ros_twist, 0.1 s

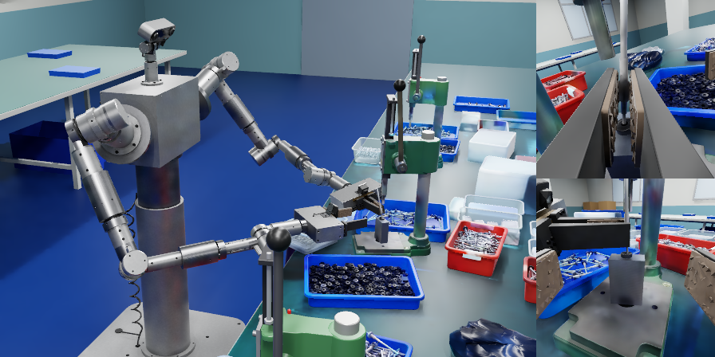R 669 -29 123, 76 65 -1, 65 -76 0, 78. L 729 31 133, 67 -74 1, -72 -65 -22, 6. Base. Camera 957 -1723 863, -29 89 -34, 95 31 0

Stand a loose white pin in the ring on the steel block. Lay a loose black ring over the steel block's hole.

right_twist: {linear: {x: 0.000, y: 0.000, z: 0.000}, angular: {x: 0.00, y: 0.00, z: 0.00}}
right_gripper: {position: 0.078}
left_twist: {linear: {x: 0.005, y: 0.008, z: -0.015}, angular: {x: -0.03, y: 0.06, z: 0.01}}
left_gripper: {position: 0.002}
cmd_vel: {linear: {x: 0.000, y: 0.000}, angular: {z: 0.00}}
